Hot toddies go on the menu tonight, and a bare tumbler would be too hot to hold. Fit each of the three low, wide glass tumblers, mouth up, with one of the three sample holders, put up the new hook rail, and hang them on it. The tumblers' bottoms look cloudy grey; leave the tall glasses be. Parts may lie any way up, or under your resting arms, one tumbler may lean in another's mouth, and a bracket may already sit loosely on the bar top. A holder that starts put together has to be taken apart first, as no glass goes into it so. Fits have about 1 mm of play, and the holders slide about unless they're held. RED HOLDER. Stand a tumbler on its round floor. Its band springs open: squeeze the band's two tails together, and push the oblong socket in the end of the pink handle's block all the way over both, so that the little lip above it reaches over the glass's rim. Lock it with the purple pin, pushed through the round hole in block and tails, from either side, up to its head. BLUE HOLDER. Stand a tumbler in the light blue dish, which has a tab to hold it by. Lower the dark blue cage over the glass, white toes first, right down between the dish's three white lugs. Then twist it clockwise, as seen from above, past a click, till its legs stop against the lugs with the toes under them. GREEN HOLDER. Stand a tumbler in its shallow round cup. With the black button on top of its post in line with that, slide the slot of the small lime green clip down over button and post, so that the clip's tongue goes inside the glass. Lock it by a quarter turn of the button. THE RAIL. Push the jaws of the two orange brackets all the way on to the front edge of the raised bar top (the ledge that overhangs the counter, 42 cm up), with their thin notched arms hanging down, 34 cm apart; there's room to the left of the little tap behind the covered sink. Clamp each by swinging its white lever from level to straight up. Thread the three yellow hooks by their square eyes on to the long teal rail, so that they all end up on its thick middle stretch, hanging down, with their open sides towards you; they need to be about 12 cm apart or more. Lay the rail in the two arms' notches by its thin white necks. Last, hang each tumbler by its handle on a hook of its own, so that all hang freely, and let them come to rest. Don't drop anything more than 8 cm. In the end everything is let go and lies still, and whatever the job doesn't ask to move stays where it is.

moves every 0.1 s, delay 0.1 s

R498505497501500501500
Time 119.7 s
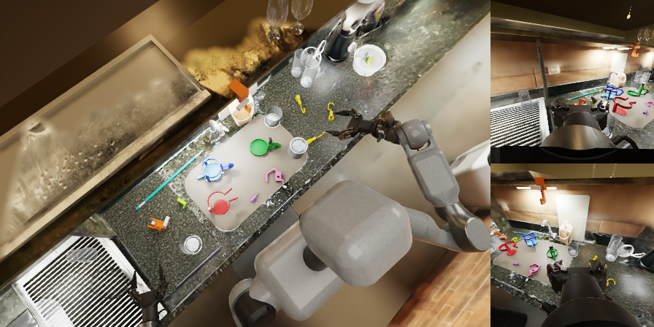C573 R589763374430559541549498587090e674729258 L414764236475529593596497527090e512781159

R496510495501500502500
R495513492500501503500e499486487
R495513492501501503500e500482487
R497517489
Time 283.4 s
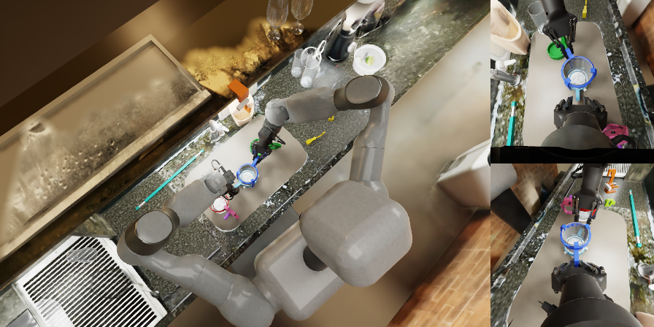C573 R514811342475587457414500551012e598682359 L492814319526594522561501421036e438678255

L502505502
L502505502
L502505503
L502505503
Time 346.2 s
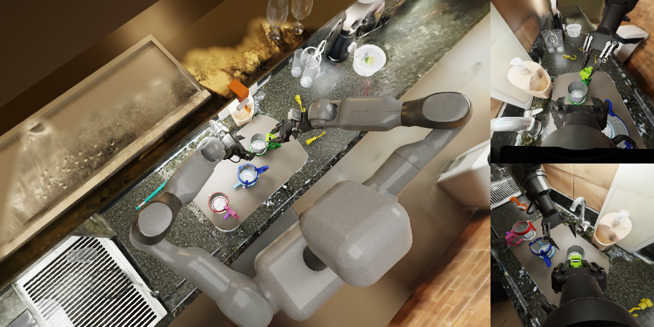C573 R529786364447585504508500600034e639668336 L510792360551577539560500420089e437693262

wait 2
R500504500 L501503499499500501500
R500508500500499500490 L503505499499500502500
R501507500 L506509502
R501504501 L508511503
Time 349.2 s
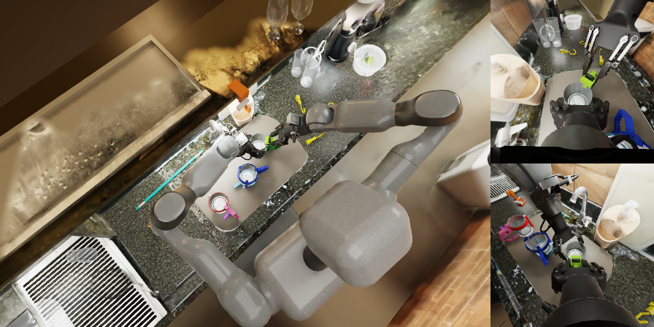C573 R529795364447585504507500600034e639675341 L521809368550578538560500420089e442713272

R500503500
R500504500
R500505500e502507503
R500505500e502508503
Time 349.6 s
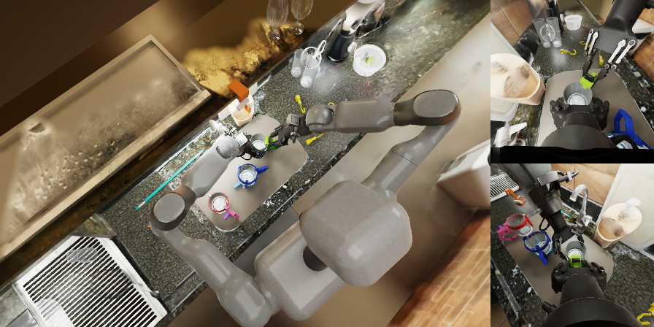C573 R529797364447585504506500600034e639676341 L520809368550578538560500420089e442713271

R500503500
hold
hold
hold
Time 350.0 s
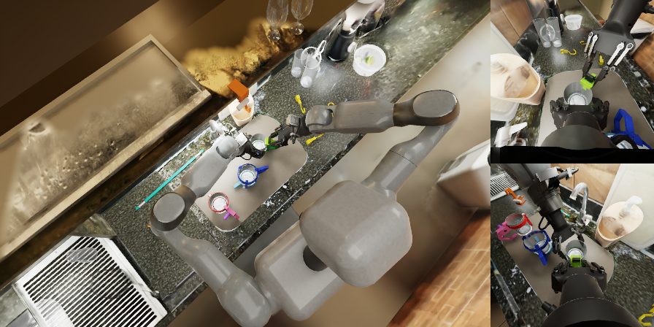C573 R529797364447585504507500600034e639677342 L520809368550578538560500420089e442713271

hold
R500500500501500500514 L500500500500500500482
R500500500501500500509 L500500500500500500482
R500500499500499500507 L500500500500500500487
hold
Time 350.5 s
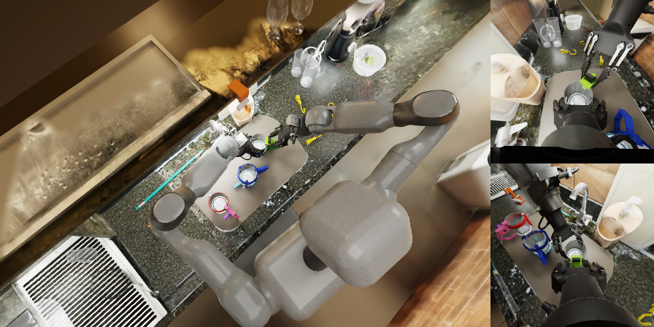C573 R529797364447585504506500600042e639677342 L520809368550578538560500420076e442713271

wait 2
L500500500500500500506
hold
R503496501
R506491500
R505487499501498498500
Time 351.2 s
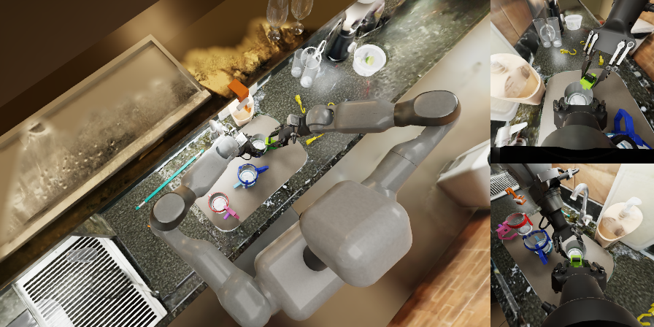C573 R530796365447585504506499600042e640676340 L520809368550578538560500420076e442713271

R503485498502495497500
R502484499503494497500
R502485500503494498500
R503486499502494497500
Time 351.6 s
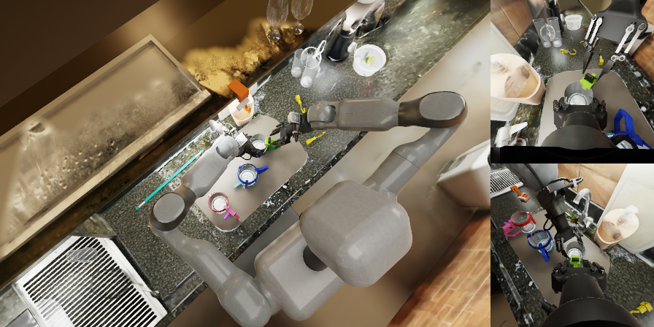C573 R531790365450587503499496600042e640671338 L520809368550578538560500420076e442713271

R502486499503493496500
R500484501504492496500
R499483501504491496500
R500485502504492496500
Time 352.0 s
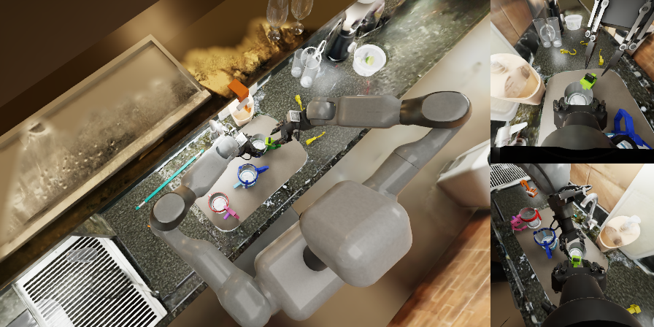C573 R532785364455589501487493599042e637666336 L520809368550578538560500420076e442713271

R499485502505490496500
R499485501505488495500
R498485501505489495500
R498487501506487494500
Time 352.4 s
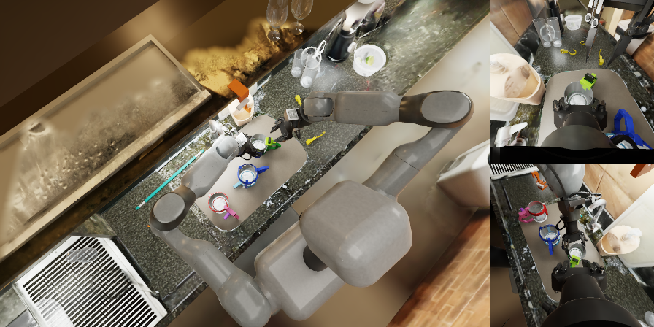C573 R532779364461592500472488595042e632659334 L520809368550578538560500420076e442713271

R499489500507484492500
R499493501507483492500
R498496500507483492500
R499499499507483492500
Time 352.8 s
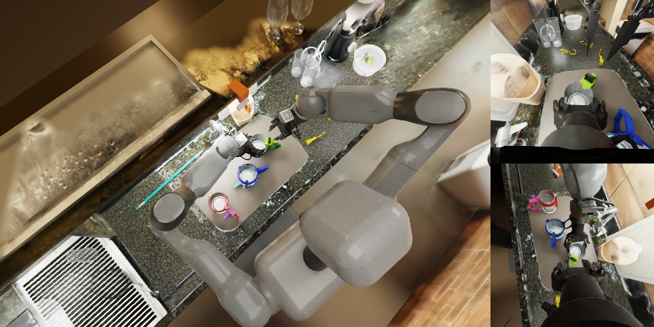C573 R531776364470596501449483584042e623652332 L520809368550578538560500420076e442713271

R499500499507483492500
R499501499507483491500
R499501499507483491500
R499501498507483492500
